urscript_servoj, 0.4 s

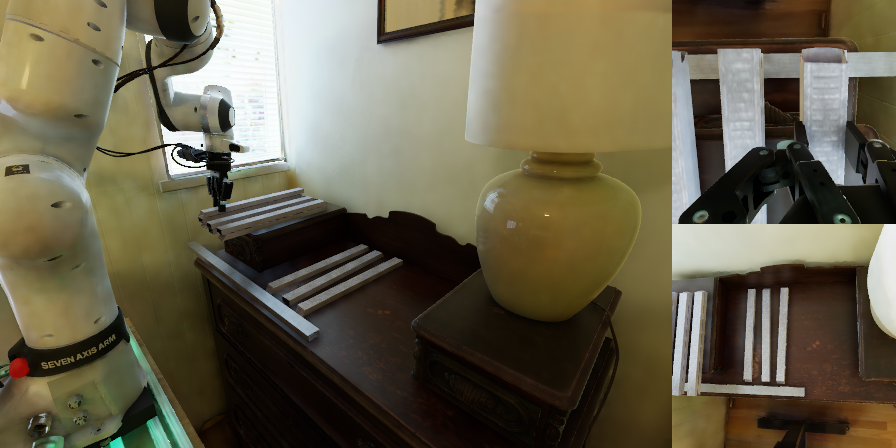R joints -2 23 48 -116 -15 125 54, 406 398 161, -13 -1 -99, 0 100 -1, 32. Camera 5 -563 463, 64 69 -35, 73 -68 -1
servoj([-0.0377, 0.4022, 0.8311, -2.0171, -0.2687, 2.1784, 0.9467])
rq_move(161)

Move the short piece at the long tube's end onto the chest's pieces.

servoj([-0.0277, 0.4004, 0.8264, -2.0076, -0.2631, 2.1744, 0.9486])
rq_move(255)
